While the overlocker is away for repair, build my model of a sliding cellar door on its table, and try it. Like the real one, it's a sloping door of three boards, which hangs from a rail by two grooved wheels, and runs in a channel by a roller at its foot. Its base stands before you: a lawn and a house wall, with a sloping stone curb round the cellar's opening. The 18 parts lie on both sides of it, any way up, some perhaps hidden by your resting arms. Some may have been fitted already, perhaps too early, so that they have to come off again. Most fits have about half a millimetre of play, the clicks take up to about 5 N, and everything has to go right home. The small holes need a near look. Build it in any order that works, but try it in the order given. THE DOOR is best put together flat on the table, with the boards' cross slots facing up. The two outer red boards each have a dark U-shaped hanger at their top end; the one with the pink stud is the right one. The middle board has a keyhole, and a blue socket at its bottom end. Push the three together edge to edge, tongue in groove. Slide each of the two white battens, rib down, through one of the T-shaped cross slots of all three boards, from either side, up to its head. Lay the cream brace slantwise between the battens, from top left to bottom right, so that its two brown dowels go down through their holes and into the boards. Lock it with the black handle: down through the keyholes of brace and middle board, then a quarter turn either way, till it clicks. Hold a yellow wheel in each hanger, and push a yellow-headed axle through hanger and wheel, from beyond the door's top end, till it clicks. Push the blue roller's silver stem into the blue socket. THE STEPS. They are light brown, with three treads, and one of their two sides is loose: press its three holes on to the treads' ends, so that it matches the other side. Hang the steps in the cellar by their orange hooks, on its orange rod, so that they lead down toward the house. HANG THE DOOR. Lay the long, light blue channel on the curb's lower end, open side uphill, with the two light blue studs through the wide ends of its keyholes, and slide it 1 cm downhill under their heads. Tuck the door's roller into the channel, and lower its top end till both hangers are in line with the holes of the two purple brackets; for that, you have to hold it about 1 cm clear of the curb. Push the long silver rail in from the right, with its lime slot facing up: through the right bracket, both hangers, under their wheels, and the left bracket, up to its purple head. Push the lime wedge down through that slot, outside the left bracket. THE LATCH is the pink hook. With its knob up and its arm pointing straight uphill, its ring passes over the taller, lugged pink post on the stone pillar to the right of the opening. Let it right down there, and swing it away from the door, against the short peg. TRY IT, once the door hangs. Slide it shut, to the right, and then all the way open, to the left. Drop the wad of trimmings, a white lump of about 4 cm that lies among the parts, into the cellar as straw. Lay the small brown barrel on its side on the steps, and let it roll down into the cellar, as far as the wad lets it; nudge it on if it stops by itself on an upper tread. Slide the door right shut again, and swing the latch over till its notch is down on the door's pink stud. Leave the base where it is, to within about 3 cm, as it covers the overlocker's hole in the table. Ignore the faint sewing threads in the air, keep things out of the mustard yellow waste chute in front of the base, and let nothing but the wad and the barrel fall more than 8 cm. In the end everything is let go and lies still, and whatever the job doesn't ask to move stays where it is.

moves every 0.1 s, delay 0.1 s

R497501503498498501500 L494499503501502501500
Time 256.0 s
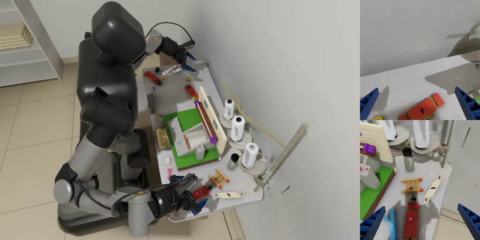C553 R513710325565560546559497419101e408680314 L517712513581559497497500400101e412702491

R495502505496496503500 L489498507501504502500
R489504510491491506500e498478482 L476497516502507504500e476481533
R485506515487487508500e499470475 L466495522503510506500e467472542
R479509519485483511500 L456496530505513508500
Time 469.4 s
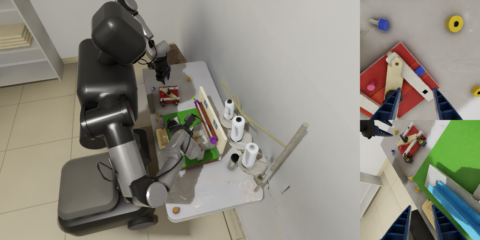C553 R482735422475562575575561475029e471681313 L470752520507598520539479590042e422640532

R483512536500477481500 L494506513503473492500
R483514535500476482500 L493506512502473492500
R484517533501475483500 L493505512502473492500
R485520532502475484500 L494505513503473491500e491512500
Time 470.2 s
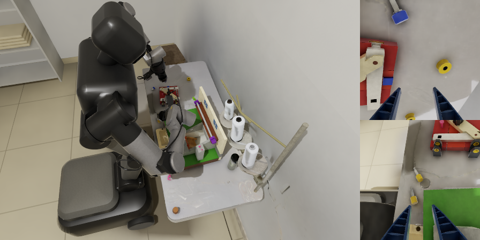C553 R469752448462575554589515542029e483691346 L466756531511593535453474584042e417647532

R488522526502477489500 L494505514501474489500
R488519524502478491500 L494505514502474488500
R492514517501485494500 L494505513502474487500
R494509511501491496500 L493506513501474487500
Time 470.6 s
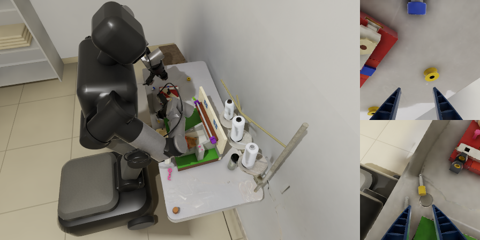C553 R465760457458579544574502567029e485691361 L464758537513590542420485557042e415651531

R497504505500495498500 L493505513501477488500
R499500502 L494505511501480489500
L495504508501486492500
L497502505501491495500
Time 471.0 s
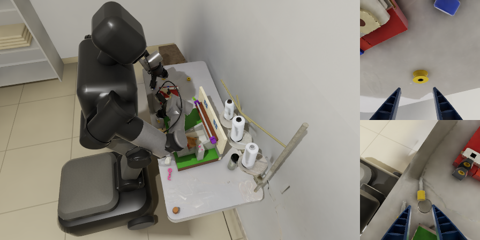C553 R464761458457580543571501570029e485691365 L462760541514587547405499531042e413654531

L498501503500496498500
hold
hold
hold
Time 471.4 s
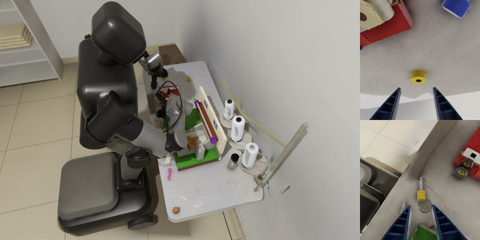C553 R464761458457580543571501570029e485691365 L462760542514587548404501528042e412655530

hold
hold
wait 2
R498503502 L501503503
R496506503501501500500 L502506505501499500500
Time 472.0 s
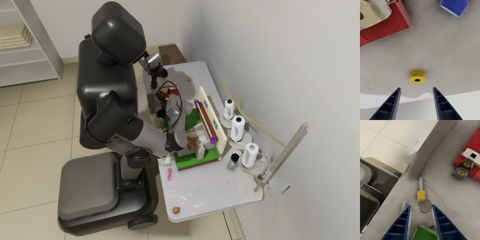C553 R464762458457580542571501571029e485691365 L462761543514587548404500528042e412655530

R496507504 L502507505
R496508502 L503507504
R497506503500501500500 L502506504
R497505502 L502506502
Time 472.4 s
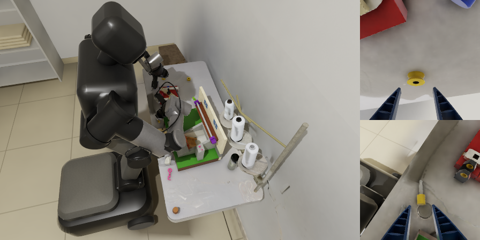C553 R463764460458579544572500570029e484692366 L462763545514586549404500526042e412657530

R497505502 L502505501
R497505502e503497503 L502505501
R498504502e504496503 L502505501
R500504501 L502505501
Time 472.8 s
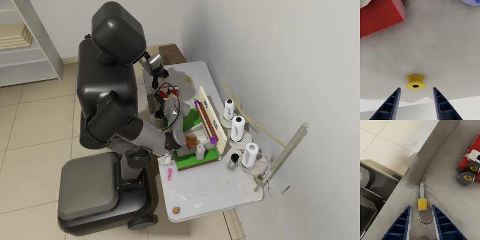C553 R461766461457579544572500570029e483692367 L462765546513586549404500526042e413658530

R500504501 L502504500
R498503502 L502504500
R498503502 L502504500
R498503502 L501504500
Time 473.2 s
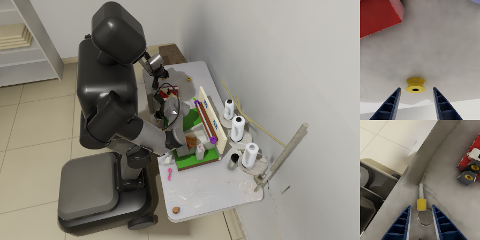C553 R461767461458579544572500570029e484691368 L463767547513586549404500526042e413659529

R499503501 L501503500
R499503501e503497502 L501504500
R498503502e504496502 L501504500
R500504501 L501504500
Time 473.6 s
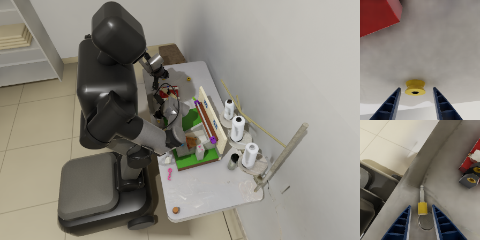C553 R460768462457579544572500570029e484691369 L463768548514586549404500526042e413660529

R500503501 L502504501
R499502502 L502504500
R499502502 L502503500
R499501501500500500471 L501502499500500500460
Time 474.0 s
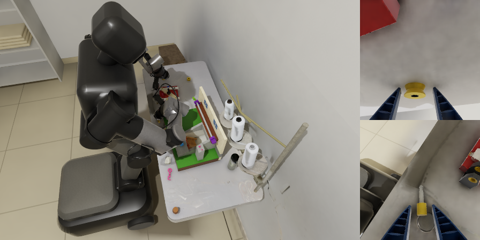C553 R460769462458579544572500570029e484691370 L463769548514586549404500526042e413661529

R499500500500500500471 L501501499500500500460
R499500500500500500486 L501500498500500500473
R500500500500500500488 L501500498500500500475
R500500500500500500488 L501500498500500500475
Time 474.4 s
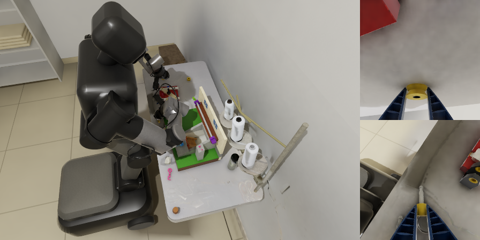C553 R460769462458579544572500570012e484691370 L463769548513586549404500526026e413661529

R500500500500500500488 L500501498500500500475
hold
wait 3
R500495500 L500495500
R500490500 L500490500
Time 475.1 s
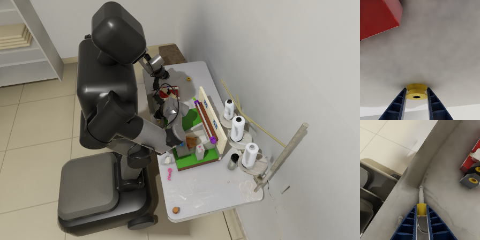C553 R460769462457579544572500569012e484691369 L463769547514586548404500527026e413659529

R502482501501502499490 L500480499499500499490
R503477502501504499490 L502473496497500498490
R505478504502510500490 L502476487490501496490
R509482507503516500490 L502481478484502495490
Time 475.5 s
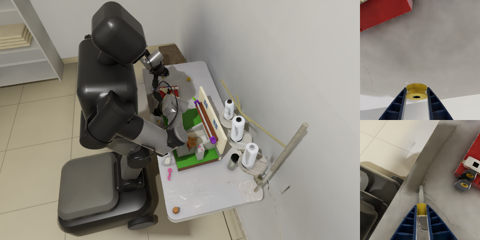C553 R461761463462579548578499563012e485691366 L464761543517590541404506527026e411651531

R510490508505521501490 L500487470478502494490
R510496510507525501490 L502492464474502492490
R509502508507525503490 L500494464474502493490
R507504509508524505490 L500495464473502494490
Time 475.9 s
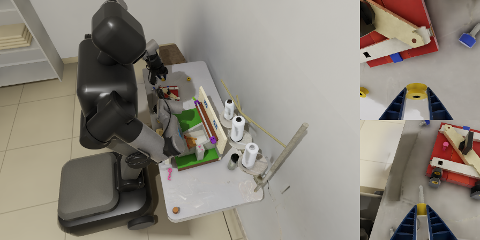C553 R466758468481574564594496533012e480695359 L465757526528596504407526525026e408638532

R506510506506518504490 L496498473480501497490
R499507502503508503490 L502496483486500497490
R500503500 L505496494492499497490
R504505503502506501490 L502498496493499498490
